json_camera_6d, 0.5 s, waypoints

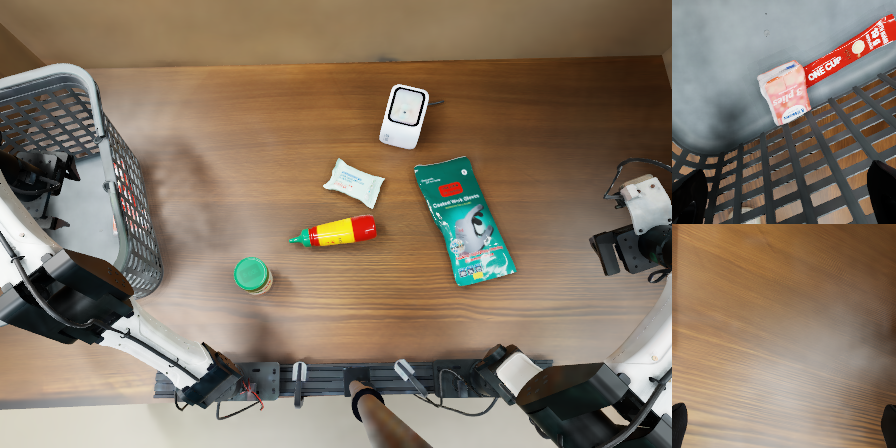R 489 13 707, 14 -18 97, 90 -39 -20, 103. L -469 -41 736, 2 22 98, 12 -97 22, 80. Camera 912, 0 -31 -95
{"right": {"position": [0.489, 0.013, 0.707], "rotation": [-0.414, -0.904, -0.105, 0.899, -0.389, -0.200], "gripper": 0.103}, "left": {"position": [-0.469, -0.041, 0.736], "rotation": [-0.993, -0.113, 0.041, 0.119, -0.969, 0.217], "gripper": 0.080}}

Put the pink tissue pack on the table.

{"right": {"position": [0.489, 0.013, 0.707], "rotation": [-0.413, -0.904, -0.106, 0.900, -0.388, -0.201], "gripper": 0.103}, "left": {"position": [-0.461, -0.009, 0.881], "rotation": [-0.980, 0.190, 0.053, -0.163, -0.933, 0.322], "gripper": 0.081}}
